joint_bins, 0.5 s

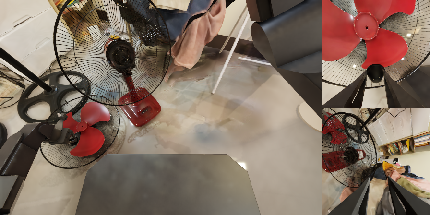R joints -80 4 36 -74 -32 68 62, 653 82 704, 50 65 -57, 61 21 77, 40. L joints -4 -38 7 68 42 -20 -72, 386 480 132, 4 -13 -99, 1 -99 13, 39. Torso joints 326. Base. Camera 219 23 756, 50 0 -87, 0 -100 0

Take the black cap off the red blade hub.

128 128 128 128 128 128 128 102 38 126 157 189 129 142 150 0 128 128 128 128
